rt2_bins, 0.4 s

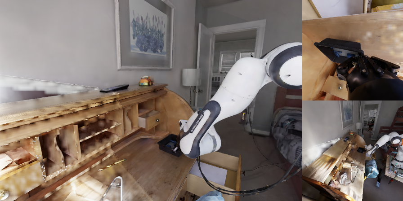R 688 68 65, 58 -11 -80, -16 96 -25, 7. Camera 167 679 543, 75 -63 -21, -64 -76 -1

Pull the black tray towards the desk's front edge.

0 126 127 115 128 128 128 255
